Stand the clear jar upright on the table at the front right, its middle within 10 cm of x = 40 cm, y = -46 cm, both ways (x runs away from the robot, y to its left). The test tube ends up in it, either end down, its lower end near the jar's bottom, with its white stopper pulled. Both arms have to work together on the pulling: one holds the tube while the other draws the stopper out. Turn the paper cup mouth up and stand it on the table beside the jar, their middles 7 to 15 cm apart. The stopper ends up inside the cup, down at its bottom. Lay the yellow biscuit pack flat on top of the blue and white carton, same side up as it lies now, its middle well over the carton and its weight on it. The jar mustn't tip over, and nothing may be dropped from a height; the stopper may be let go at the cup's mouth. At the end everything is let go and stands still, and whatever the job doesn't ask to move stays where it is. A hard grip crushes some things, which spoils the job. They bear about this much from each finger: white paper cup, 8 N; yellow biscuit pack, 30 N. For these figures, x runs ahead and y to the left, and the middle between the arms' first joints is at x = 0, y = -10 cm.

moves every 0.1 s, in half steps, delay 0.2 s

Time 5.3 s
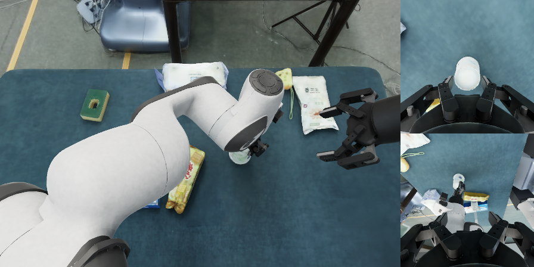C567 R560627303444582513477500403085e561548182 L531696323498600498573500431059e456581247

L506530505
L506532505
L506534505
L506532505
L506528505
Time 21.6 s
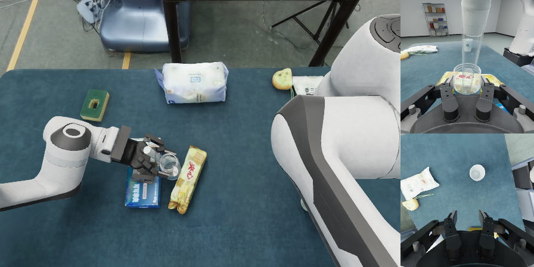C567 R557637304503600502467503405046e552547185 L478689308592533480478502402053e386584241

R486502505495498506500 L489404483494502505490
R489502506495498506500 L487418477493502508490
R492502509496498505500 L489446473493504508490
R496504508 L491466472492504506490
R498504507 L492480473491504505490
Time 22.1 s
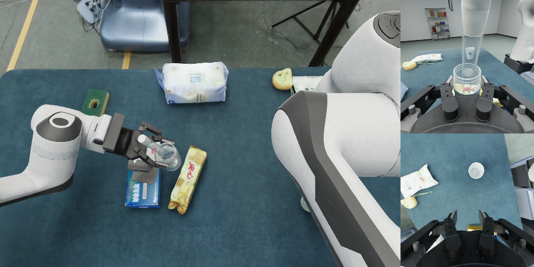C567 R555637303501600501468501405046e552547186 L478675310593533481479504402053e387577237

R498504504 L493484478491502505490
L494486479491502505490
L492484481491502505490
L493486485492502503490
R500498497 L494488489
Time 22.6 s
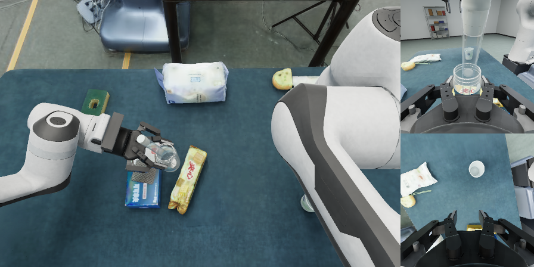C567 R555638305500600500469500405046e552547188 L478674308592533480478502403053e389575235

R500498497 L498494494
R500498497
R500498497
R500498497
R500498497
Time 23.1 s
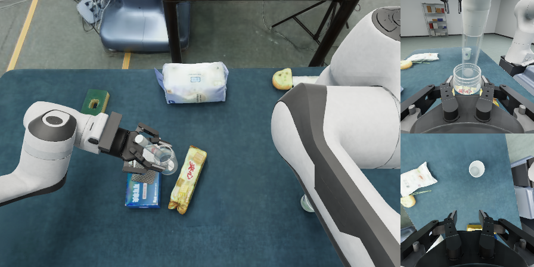C567 R555638305500600500469500405046e552547188 L477672306591535478477499403053e390572233

R500498497 L502502503
R500498497 L501502504
R500498497 L501502504
L501502504
L501502504
L501502504
L501502504
L501502504
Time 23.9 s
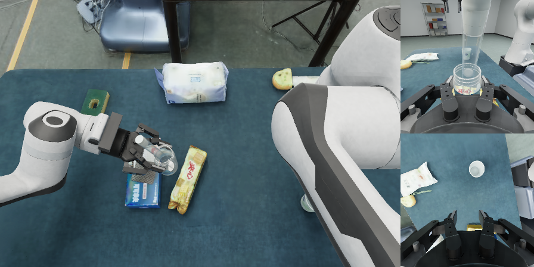C567 R555637305500600500469500405046e552547187 L477672306591534478477499403053e390572233

L501500504
L499500506
L499500506
L498500504
hold
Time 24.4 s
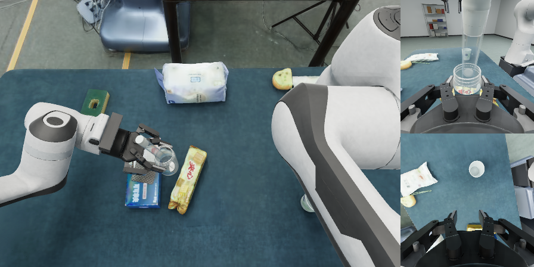C567 R555637304500600500469500405046e552547187 L477672306592534478477499403053e390573234

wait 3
L516502498
L533502497
L575502495
L614502493501502502490
L647502490
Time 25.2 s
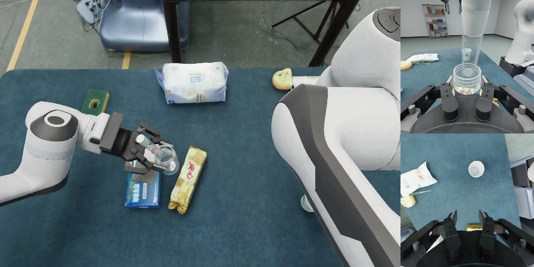C567 R555637304500600500469500405046e552547187 L482672307592533478477500403053e392573236

L663502485501504502490
L666502485
L661504486498502501490
L656508493498502501490
L656514498
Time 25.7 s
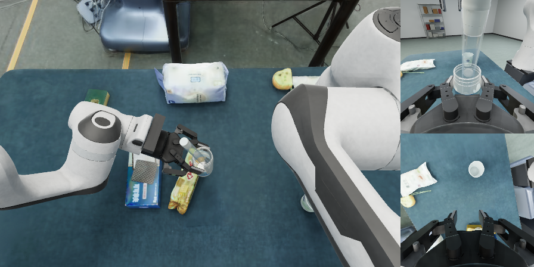C567 R555637304500600500469500405046e552547187 L509672304591534476474501404053e400576243

L656522503497502500490
L658528504
L658534504496502498490
L657540507
L650542508494500499490
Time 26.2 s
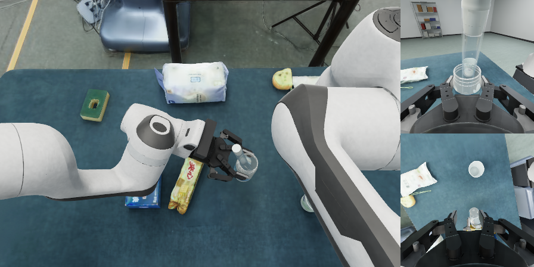C567 R555637304500600500469500405046e552547187 L537676301589535472470502405053e414583253

L644544510
L612552514497500500490
L583558516
L545560519
L520558520
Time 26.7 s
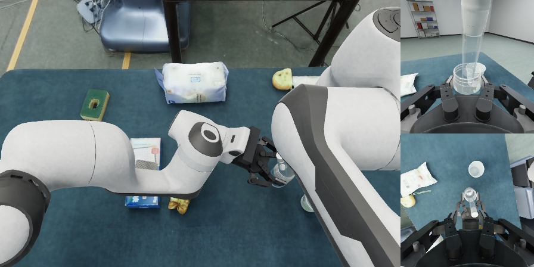C567 R555637304500600500469500405046e552547187 L563687299589534470468500405053e428596262

L506542518
L505528516
L505512514
L505508509506500501490
L504508505506502501516
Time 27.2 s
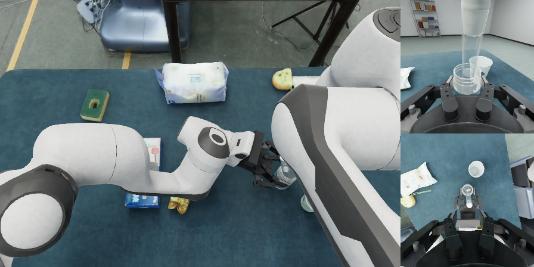C567 R555637304500600500469500405046e552547187 L564693301590533470469498405053e432603265

L502508503506502501516
L502508503506502501516
L502506503507502502509
L502504503507502502500
hold
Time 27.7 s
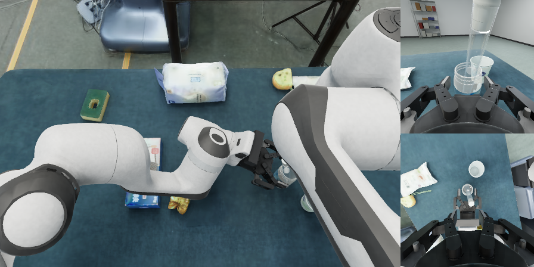C567 R555637304500600500469500405046e552547187 L564694301590533470469498405069e432604265

hold
hold
hold
hold
hold
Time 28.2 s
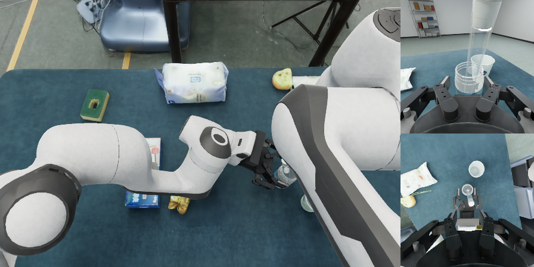C567 R555637304500600500469500405046e552547187 L565695301589534471469500405070e432604265

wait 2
R497508500501500494500 L493484501499500496500
R493518498500500490500 L487472500498500491500
R488534497498500481500 L478450502498500484500
R484548495496500472500 L470428500497500477500
R480558498496500468500 L465416497496500472480
R480564500496500465500 L461412492495500471480
R482564503497500470500 L466418489495500474484
R486562505496500472500 L468422485496500475492
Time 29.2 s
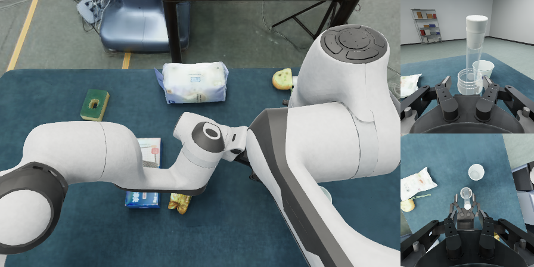C567 R551646303517599499469504405046e550547189 L560685304593525471469505405054e426603265

R496556505498500481500 L477440483495500481500
R505550509499500488500 L482454481496500485500
R512544509499500493500 L490468480495502491500
R515538509 L492476481495502494500
R513534507 L494478482495502494500
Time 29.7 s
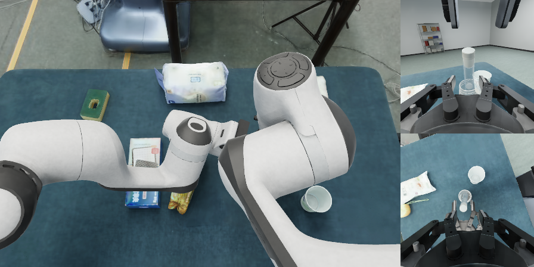C567 R550655302526596498469506405046e549547194 L557678304594518472470507405049e420602264

R513530507 L495480484495500494500
R511524507 L493480485496500495461
R509520508 L493480485496500495461
R506514508 L492484486496500495465
R506510508 L493488491498500497474
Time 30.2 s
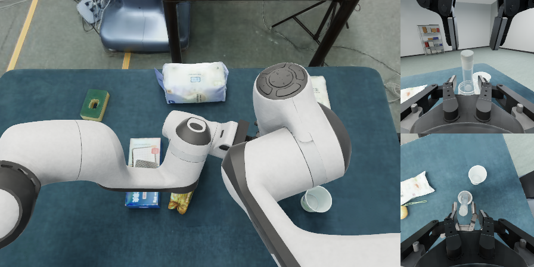C567 R551659302527596498469506405046e549547196 L558677303594516471470507405037e419602264

R506506508 L494494495499500498483
R506506508 L498498497500500500491
R505504506 L500498500500500500491
R503504508 L503500500500500500491
R502502506
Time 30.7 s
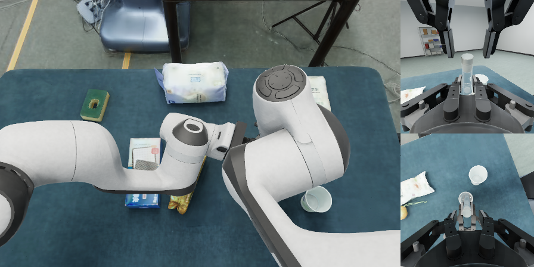C567 R552660302528596498470507405046e549547197 L556675302595515471470506405020e418601264

R502498506
R501496504
R501496504
hold
hold
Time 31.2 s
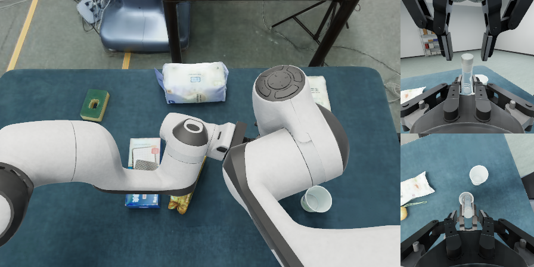C567 R552661303528596498469507405046e549548198 L556675302595515471470506405020e418601264

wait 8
R501500494
R501500492
R503500490
R503500490
R503500490498500501463
R503500490498500501463
R501500492498500501466
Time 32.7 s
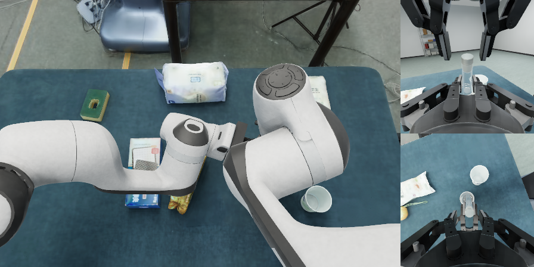C567 R552661303528596498469507405043e549548198 L557675302595515471470506405020e418601264

R500500490498500501475
R498500491498498501484
R499500493500498500491
R498500494500500500491
R499498496500500500491
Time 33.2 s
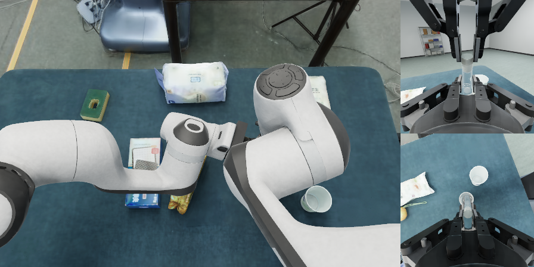C567 R552661303528596497469506405019e550548198 L557675302595515471470506405020e418601264

R499498496
R499498496
R499498496
R499498496
R499498496
R498500497
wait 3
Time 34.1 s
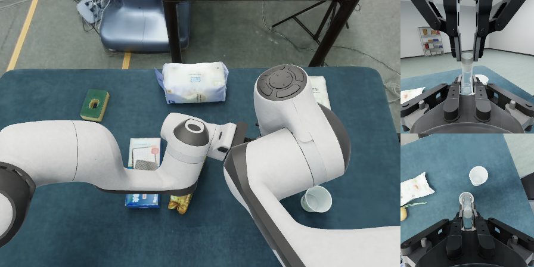C567 R552660302528596498470507405019e549547197 L557675302595514471470506405020e418601264

hold
R496496498
R496490498
R493482498
R492474499
R489466499
R489462499
R486456498
R486452498
R488462507
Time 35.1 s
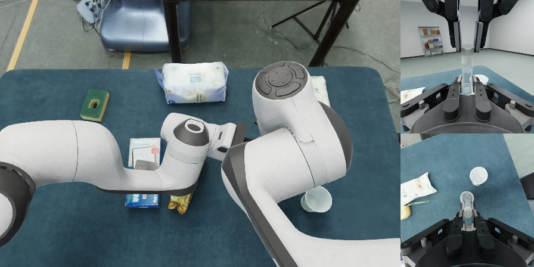C567 R551655301528596498470507405019e549547194 L557675303595514471470506405020e418601264

R494474515 L504500495
R496486518 L505500491
R499492518 L505500491
R499494518 L505500491
R499494521 L504498492
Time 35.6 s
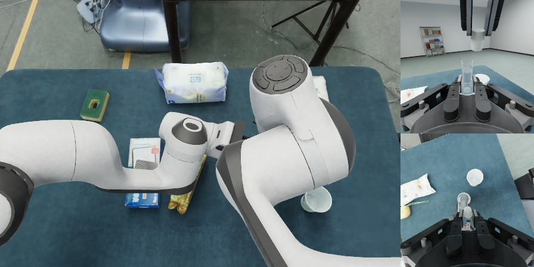C567 R549652300528596498470507405019e549547191 L556676303595514472471506405020e418601264

R499496518 L504498495
R501498517
R501504512
R502506509
R501506504
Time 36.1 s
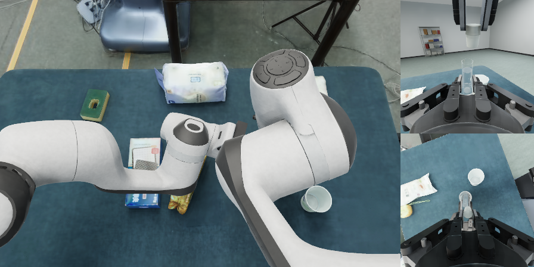C567 R549650302528596498470507405019e549547192 L557676302595514471470506405020e418601264

hold
hold
hold
R500496497
R500496497
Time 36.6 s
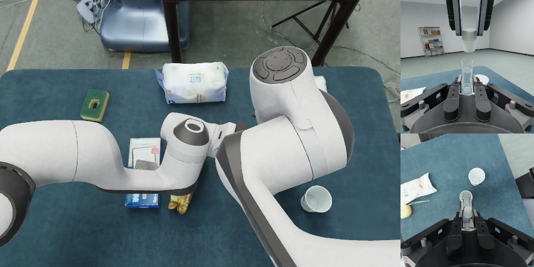C567 R549651303528596497469506405019e549547194 L557675302595514471470506405020e418601264

R500498497
R502498496
R502498496
R502498496
R502498496
R516500488502504506490 L497500500500500500540
R532502480503508510490 L497500500500500500540
R568506460506518521490 L497500500500500500540
R599510441508526529490 L497500500500500500540
R621518431513532536490 L493500501500500500539
R628522426515534536490 L490500503500500500530
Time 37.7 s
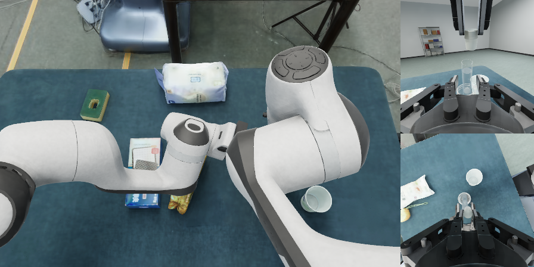C567 R556651299520598494462503408019e550547190 L557675302595514471470506405047e418601264

R614548432516528531490 L466496509501500502522
R596572438513520523490 L447492513501500502514
R570602450510510513490 L424492516500498510505
R555622463508504507490 L409490513499494518500
R531624478507500502490 L407494501498488540500
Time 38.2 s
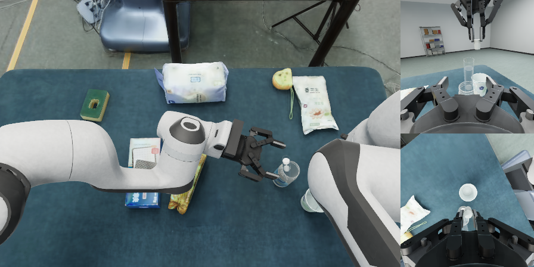C567 R579659286501600498446498416019e553548182 L552675305595516473472507404078e416598262

R520620490 L410500491498482557500
R510598500 L415506482501476573500
R508576507 L420508476501472580500
R507550509 L420506476502468584500
R506530511 L417508478503466586500
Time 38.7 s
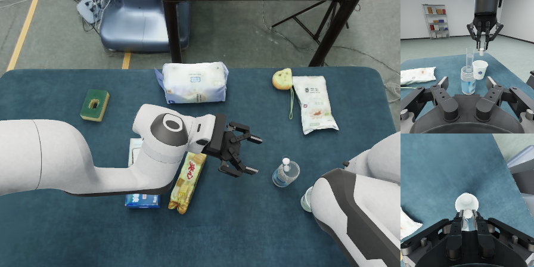C567 R582677282500600499445499416019e555547188 L537676307589542483481500402078e416582252

R506518508 L413508482505464588500
R506512508 L409506487505464588500
R506510508 L410500491502460582500
R506510508 L411496493502456574500
R502512506 L412494495495446559500
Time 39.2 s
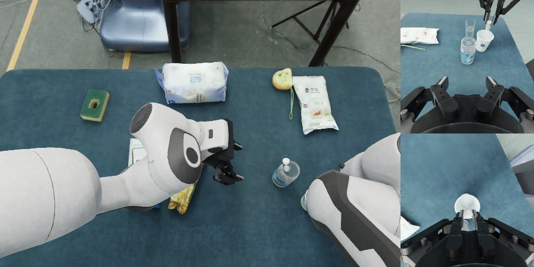C567 R583679283500600499445499416019e556547192 L524680304558581497502495400078e431562233

R500510503 L414496493491438547500
R496508501 L417500494487428535500
R494504502 L417502491485424529500
R496500501 L420502488482420526500
L422500487481420525500
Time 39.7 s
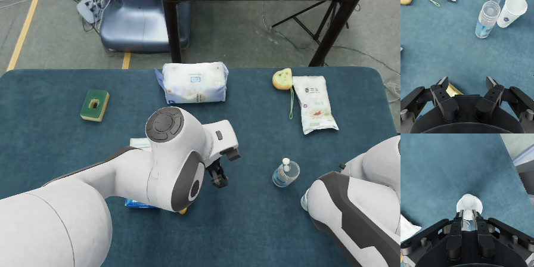C567 R583681283500600500446500416019e556547193 L508681303526596508544495410078e440555220

L423496486481418525500
L425494488481418525500
L427494488483420523500
L430494488482424522500
L445492492486438518500
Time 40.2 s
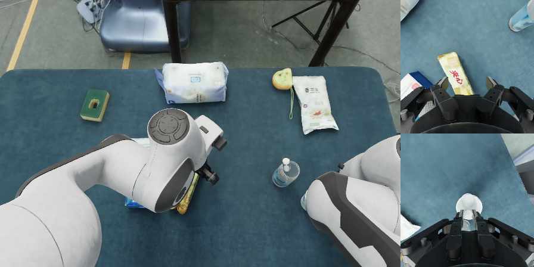C567 R583681283500600500446500416019e556547193 L496683302510599505579496439078e440554217

L461490495488452514500
L480488500495470509500
L492486503496484505500
L499486506498490504500
L501486504498494504500
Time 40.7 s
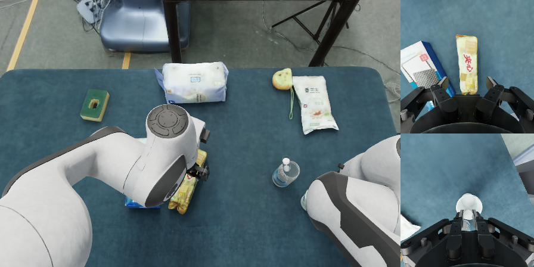C567 R583681283500600500446500416019e556547193 L488684300501600501593499463078e439553216

L501486504
L502486506
L502486506
L501490504
L500496503
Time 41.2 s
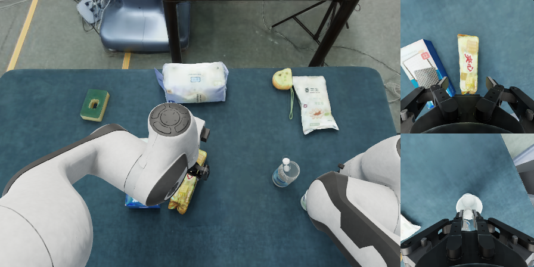C567 R583680283500600501446501416019e556547193 L488683300500600500594500465078e439553216

hold
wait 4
R499510496 L503520500
R499518493 L506536501
R499536493 L510566500
R502550496 L515592503
